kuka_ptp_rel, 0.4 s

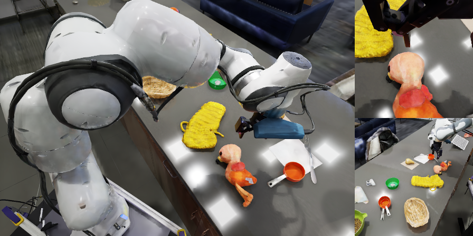R joints -29 8 -12 -118 5 126 -71, 440 -364 155, 2 2 -100, 46 -89 -1, 88. Camera -54 -322 781, 55 30 -78, 48 -87 0

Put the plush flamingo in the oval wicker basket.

PTP_REL {A1 0.08, A2 -6.46, A3 -1.09, A4 -6.43, A5 -3.89, A6 -0.33, A7 -1.52}
GRIP(87.6)
